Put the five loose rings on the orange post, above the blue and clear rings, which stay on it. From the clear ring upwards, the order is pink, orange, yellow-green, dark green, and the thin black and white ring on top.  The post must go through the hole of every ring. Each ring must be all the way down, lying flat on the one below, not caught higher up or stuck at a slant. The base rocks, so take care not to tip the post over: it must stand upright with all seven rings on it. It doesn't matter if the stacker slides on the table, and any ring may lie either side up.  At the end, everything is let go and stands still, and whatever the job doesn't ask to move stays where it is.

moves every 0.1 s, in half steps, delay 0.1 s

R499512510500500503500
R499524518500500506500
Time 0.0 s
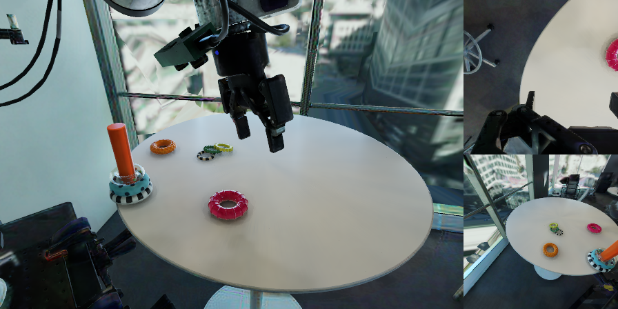C529 R511543337522597491453519586088e394434305

R498546537499502513500
R497564552497502520500
R501560554497504520500
R504564559496504524500
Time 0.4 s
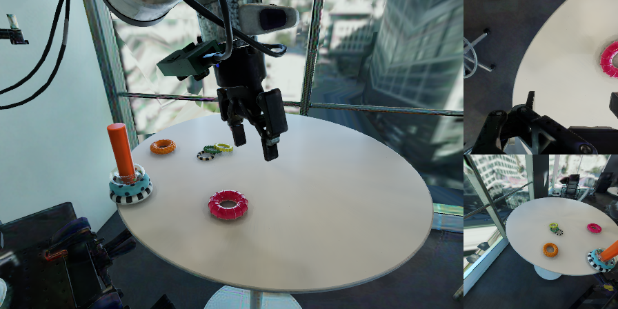C529 R509551341516598490451516586088e399435308

R505566561496506527500
R507568565495506531500
R507572568495506534500
R508576572495506534500
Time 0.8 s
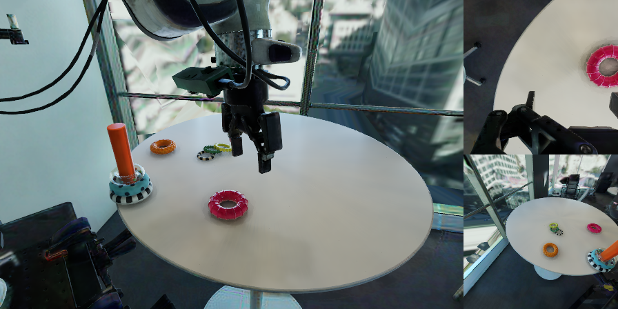C529 R507559348505599488451512586088e408437314

R510576571495506534500
R508576572495504534500
R508576572495504534500
R508570569496504533500
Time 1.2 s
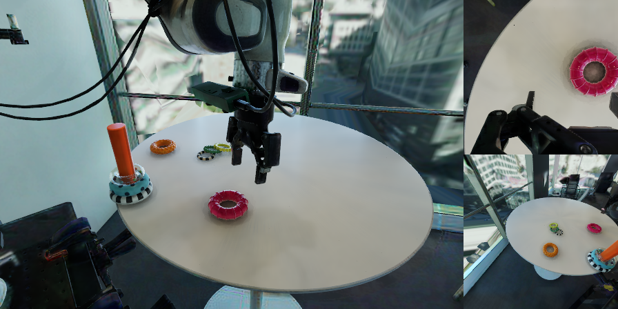C529 R506571357489598486451507587088e421443322

R511552555498502525500
R512544548497502520500
R509534542497502517500
R506526540499502516500
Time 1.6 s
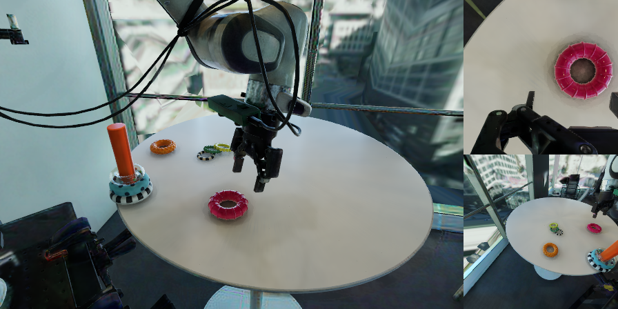C529 R507581364477596484452503588088e432451329

R505522538500502514500
R503518534500502511500
R505512527500502508500
R502510524502502507500
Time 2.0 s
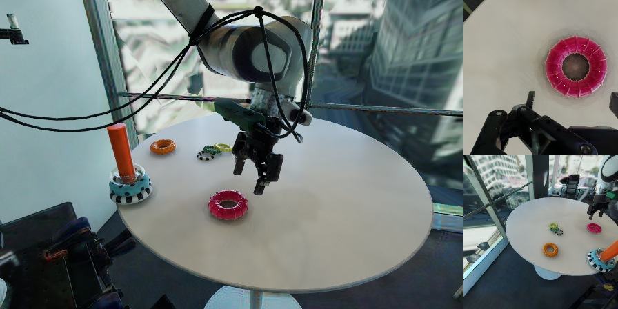C529 R507585368473595483452502588088e436455331

R502506524500502506500
R500506523
R499506524
R499504521
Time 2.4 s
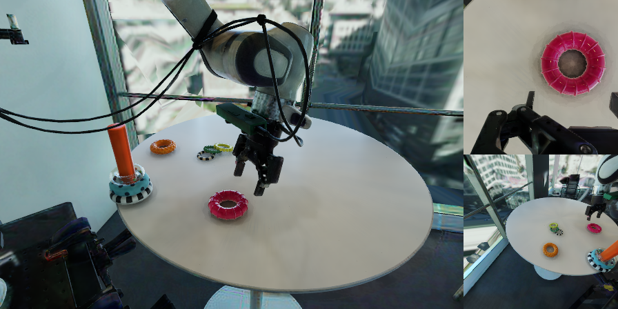C529 R507587370472594483451501587088e437457333

R500500517
R502498513
R503494511
R502494510
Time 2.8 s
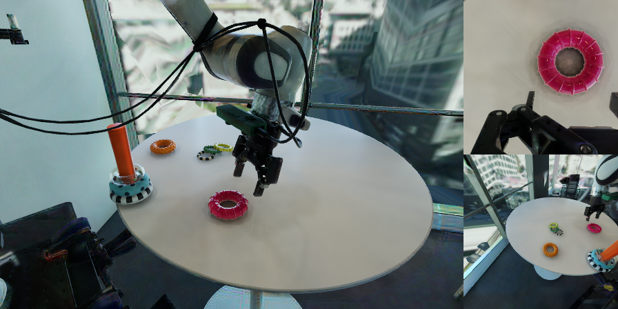C529 R507588371472594483451501587088e438458334

R502494510
R500494508
R500498506
hold
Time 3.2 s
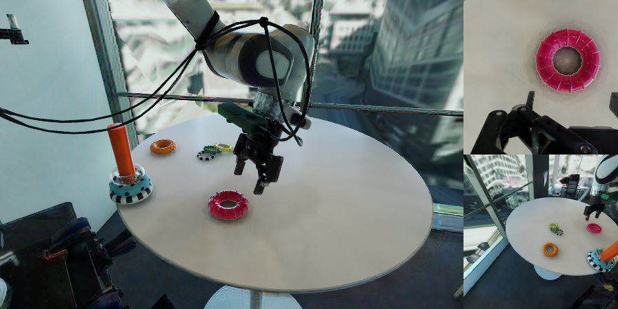C529 R507587372470594484452500588088e438458334

hold
hold
hold
hold
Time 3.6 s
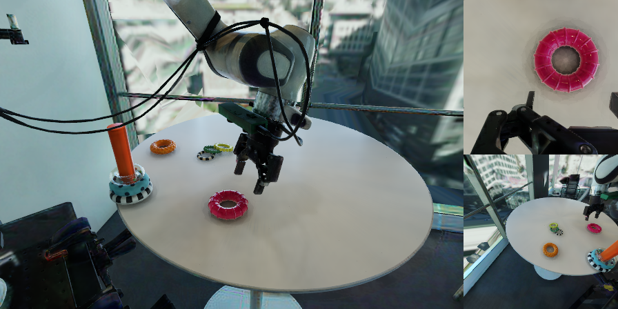C529 R507587372470594484453500588088e439459334

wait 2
R499514499
R497532497
R494546497
R494554497
R497552497
R499538499
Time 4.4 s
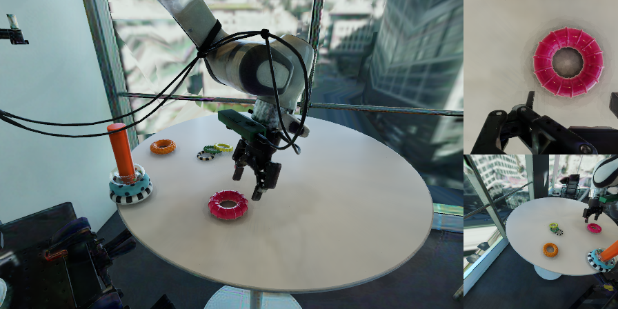C529 R506592372468593483453500588088e440461335

R496530496
R494522497
R491520494
R489520495
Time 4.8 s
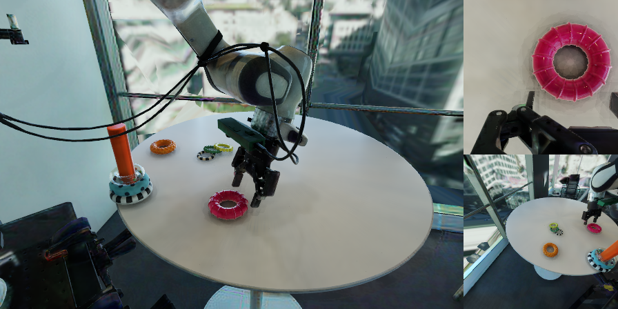C529 R505597371468593482453500588088e441462336

R486520492
R484518490
R486514492
R489510495
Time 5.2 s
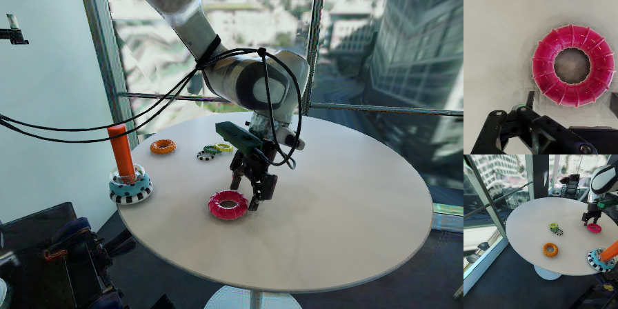C529 R504599370468593482453500588088e442463336

R493506496
R494504497
R494502497
R493500496
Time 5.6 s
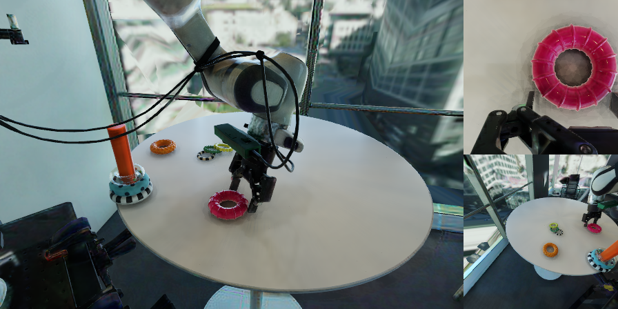C529 R504600370469593483453500588088e441462336

R493496496
R494492497
R496490499
R499492499
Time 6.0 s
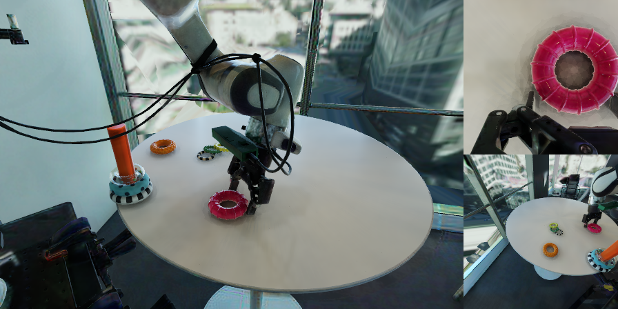C529 R503600370470594483453500588088e441462336

R500496500
hold
hold
R501504501
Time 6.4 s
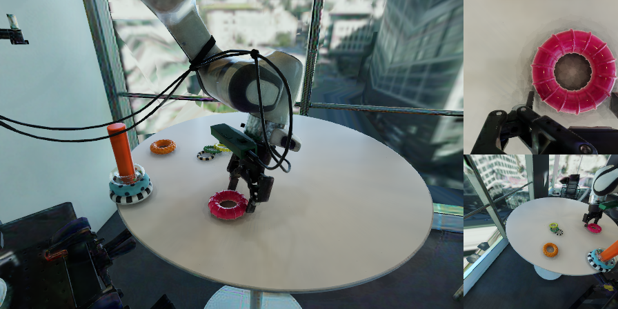C529 R502599370470594484453500588088e440461335

R501504501
R501504501
R501504501
R503504500
R503504500
R503504500
R503504500
R503504500
R503504500
R503502500
hold
R504500501
R504500501
R504500501
R500500500
R497500497
R493502496
R491502494
R489502492
R484502490
R484500490500500500460
R486500492500500500460
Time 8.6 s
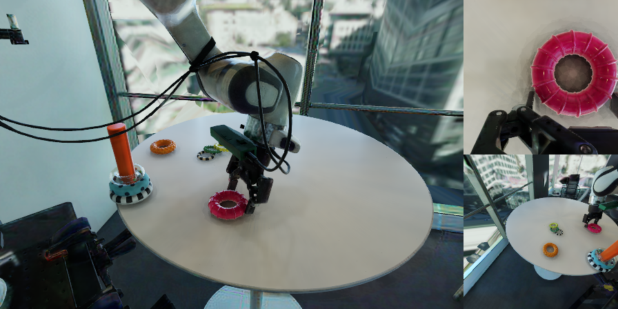C529 R502600369470594483453500588086e440461335

R489498492500500500460
R489498492500500500460
R489498492500500500460
R489498492500500500460
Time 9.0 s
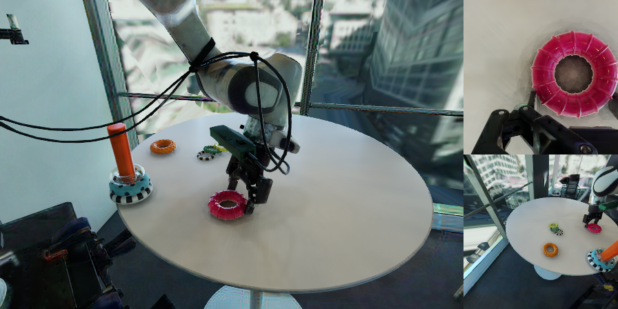C529 R502600369470594483453500588084e440461335

R489498492
R489498492
R490498493
R491498494
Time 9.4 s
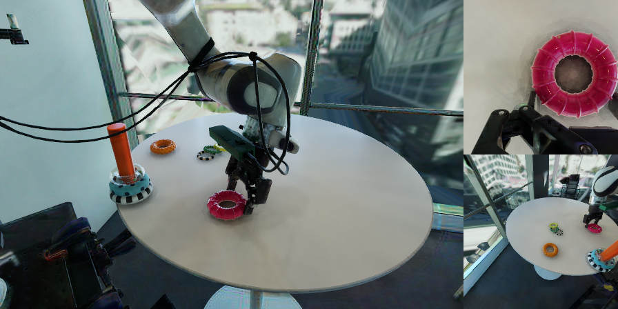C529 R501600369470594483453500588084e440461335

R493498496
R494498494
R496498496
R497498497
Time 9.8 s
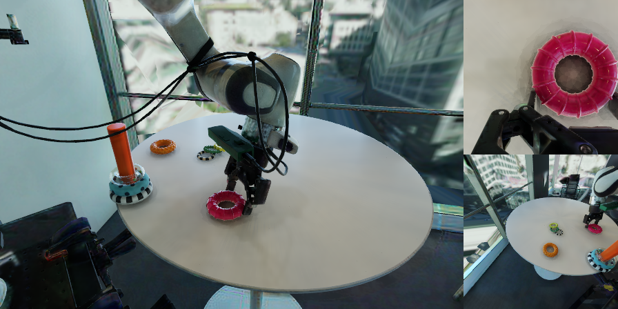C529 R501600369470594483453500588084e440460335

hold
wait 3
R500482500
R500464500
R486428503
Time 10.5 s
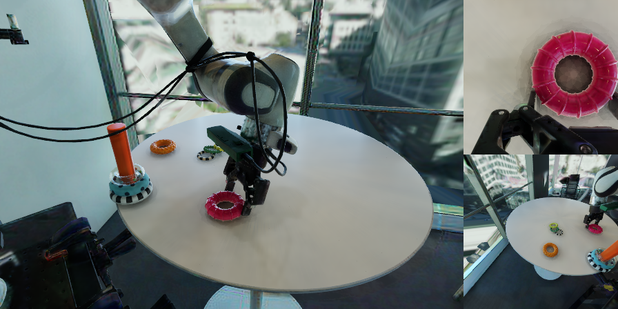C529 R500600369470594483453500588084e439459334

R472394506
R441368512499502501490
R415354521
R391356526497506500490
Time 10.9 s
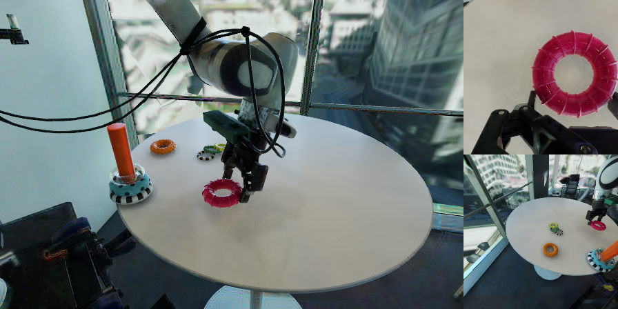C529 R497586370470594484453500588084e431452331

R377362529497508500490
R367372528496508501490
R366378526496508501490
R365384525494508500490
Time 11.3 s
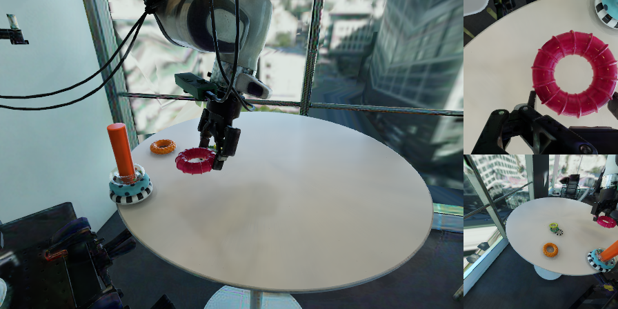C529 R482570374470594485454500589084e418443326

R366386526496508499490
R365392525496508499490
R363396526496508499490
R376418522496508499490
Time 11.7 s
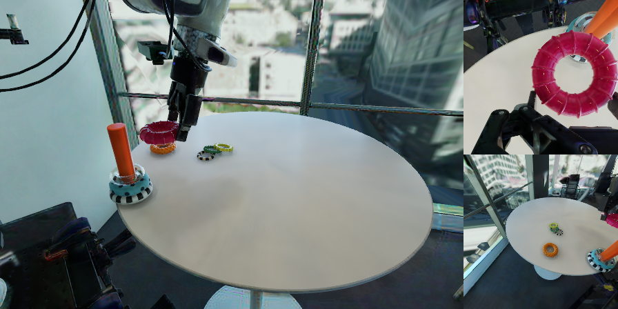C529 R461553380469594484457501590084e402436318

R396440519497506500490
R415460515497506500490
R441476509
R453488508
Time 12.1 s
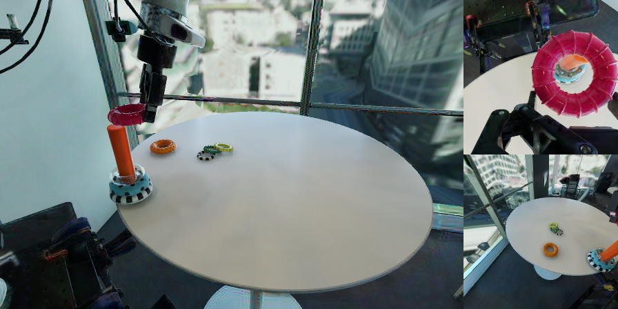C529 R447547383470594485459501591084e393434313

R462496508
R466498512
R471498513
R475498515
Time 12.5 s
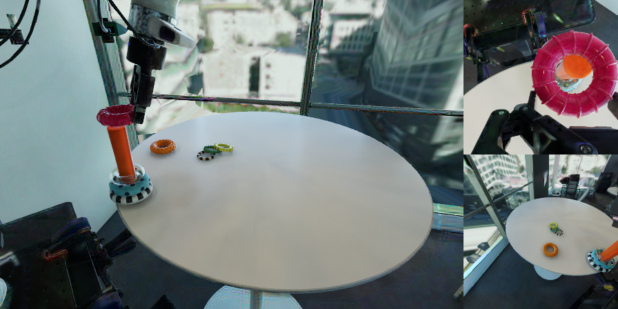C529 R443548382468594484459502591084e391434312

R482494516
R488498516
R490500516
R492504514
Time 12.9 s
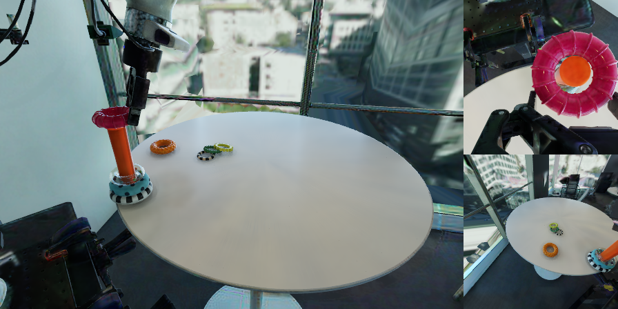C529 R440550383468593484459502591084e390434312

R493502516
R495498514
R496494516
R497492517
